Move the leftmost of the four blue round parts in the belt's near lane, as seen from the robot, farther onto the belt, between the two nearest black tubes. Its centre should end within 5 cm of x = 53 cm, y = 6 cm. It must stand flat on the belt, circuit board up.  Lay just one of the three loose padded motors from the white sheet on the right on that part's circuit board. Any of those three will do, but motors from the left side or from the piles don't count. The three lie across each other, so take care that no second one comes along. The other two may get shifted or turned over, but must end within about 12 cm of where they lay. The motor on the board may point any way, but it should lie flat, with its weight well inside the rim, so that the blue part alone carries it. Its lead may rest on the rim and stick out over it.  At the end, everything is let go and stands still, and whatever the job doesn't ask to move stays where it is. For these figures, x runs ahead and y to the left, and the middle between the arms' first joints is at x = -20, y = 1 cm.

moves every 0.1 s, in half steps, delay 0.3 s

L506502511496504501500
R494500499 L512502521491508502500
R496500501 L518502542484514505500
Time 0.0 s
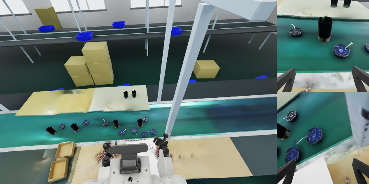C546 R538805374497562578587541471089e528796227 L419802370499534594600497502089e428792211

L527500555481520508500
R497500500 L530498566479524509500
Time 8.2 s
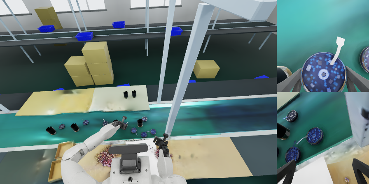C546 R538805374497562578587541471089e528796227 L447819422525585546587501451065e361754317

L521488558
L529502546e537482542
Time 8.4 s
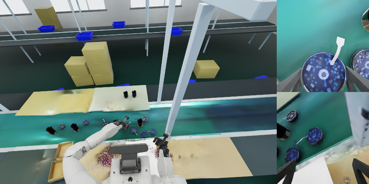C546 R538805374497562578587541471089e528796227 L451821424527586544586499449065e364752322

L528518547e542482546
L518520555
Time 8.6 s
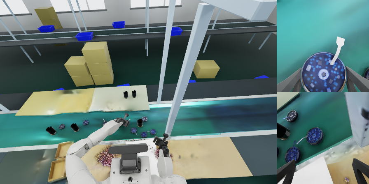C546 R538805374497562578587541471089e528796227 L451819433525585546587501450065e368751327

L522500549
L520510528
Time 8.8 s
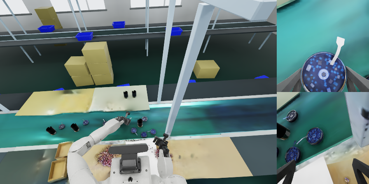C546 R538805374497562578587541471089e528796227 L454820436526585546586501450065e372750330

L514520514
L505526506e513492513
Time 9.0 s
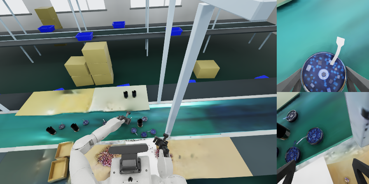C546 R538805374497562578587541471089e528796227 L455823441526585546587501450065e376750334

L503524503e509488514
L503516503
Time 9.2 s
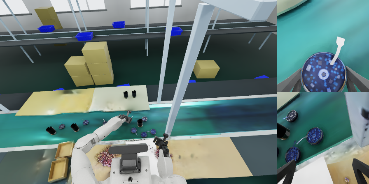C546 R538805374497562578587541471089e528796227 L457823444526585547587501450065e379750336

L504502512
L506502511
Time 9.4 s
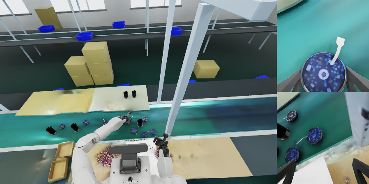C546 R538805374497562578587541471089e528796227 L457827444526585546586501450065e380749336

L505510503
L503510500
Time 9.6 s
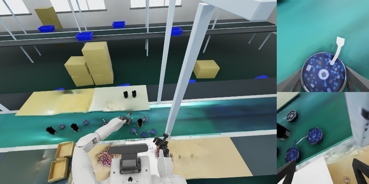C546 R538805374497562578587541471089e528796227 L457830443526585545587501450065e381749337

L501506502500500500520
L500502500500500500520e501492507
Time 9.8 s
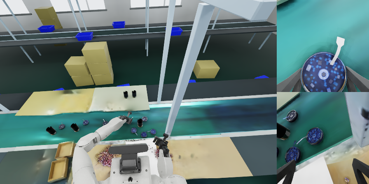C546 R538805374497562578587541471089e528796227 L458830445526585546587501450065e382749337

L500500500500500500514e499490506
hold
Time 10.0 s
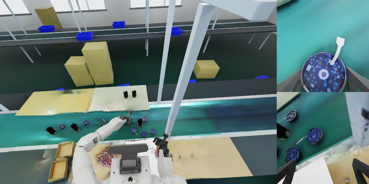C546 R538805374497562578587541471089e528796227 L458830445526585546587501450067e382749338

hold
hold
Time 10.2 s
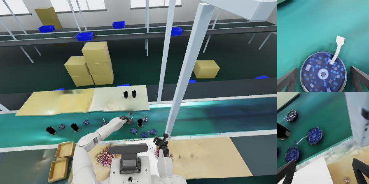C546 R538805374497562578587541471089e528796227 L458831445526585546587501450083e382749338

hold
hold
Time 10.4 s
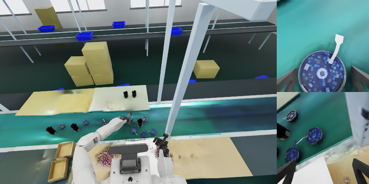C546 R538805374497562578587541471089e528796227 L458831445526585546587501450084e382749338

hold
hold
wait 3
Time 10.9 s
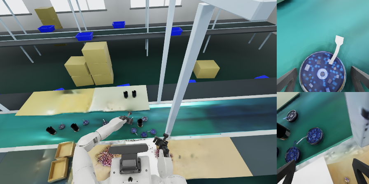C546 R538805374497562578587541471089e528796227 L458831445526585546587501450084e382749338

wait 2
L503480497
L505460493
L513426481
L508400478
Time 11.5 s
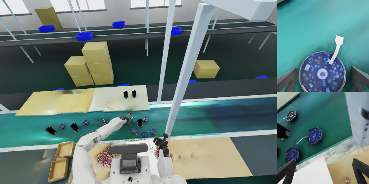C546 R538805374497562578587541471089e528796227 L458831445526585546587501450084e382748338

L516422459504500499494
L523458445504502499494
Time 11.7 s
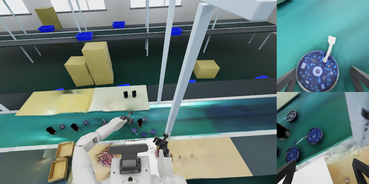C546 R538805374497562578587541471089e528796227 L460827443526585545586500449084e380747338

L529486430503502497493e469498481
L520510445e478494489
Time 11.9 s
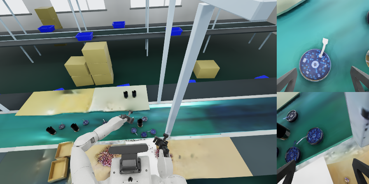C546 R538805374497562578587541471089e528796227 L462816441526584547586501450083e377745337

L517506451502502499490
L519494454504500499492
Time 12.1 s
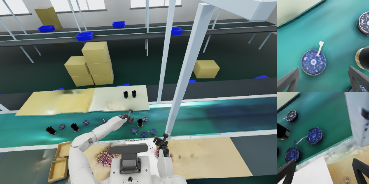C546 R538805374497562578587541471089e528796227 L464811436527583549586502450077e374744336

L529490438505502496500
L522496457
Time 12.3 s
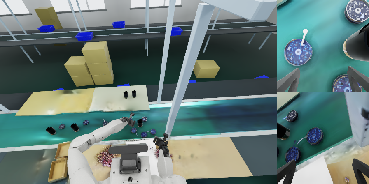C546 R538805374497562578587541471089e528796227 L467814429528584547586500448073e372744334

L522506448500502497494
L520506442502498499494
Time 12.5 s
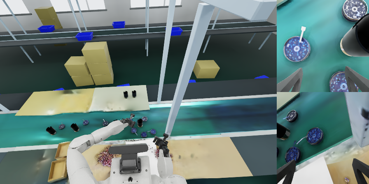C546 R538805374497562578587541471089e528796227 L469812425528582549586502449066e370745333

L530500429503500497494
L525504449
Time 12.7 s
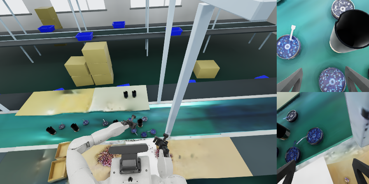C546 R538805374497562578587541471089e528796227 L472812420529582549585501448065e369746331

L523502453502502496494
L520502448503500497491
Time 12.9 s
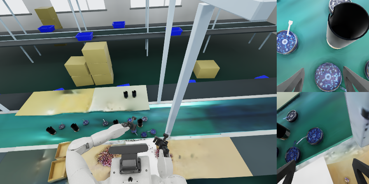C546 R538805374497562578587541471089e528796227 L473812415529581551586502448060e368747330

L529498430503502497493
L524502450
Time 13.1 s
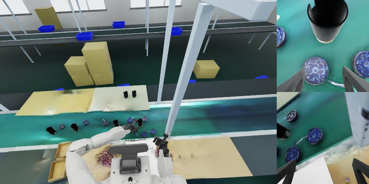C546 R538805374497562578587541471089e528796227 L477813409530581550585501447057e368749328

L522508448500502497492
L523502445503500497494
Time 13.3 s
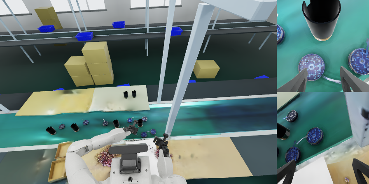C546 R538805374497562578587541471089e528796227 L479811405531580552585501448050e367750327

L533498430
L525502449
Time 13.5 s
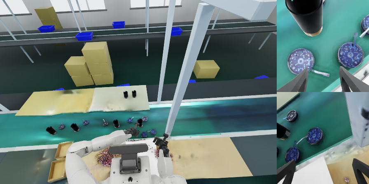C546 R538805374497562578587541471089e528796227 L481812399532579552585501447047e367751326

L524504450502502499494
L526500446506500498494
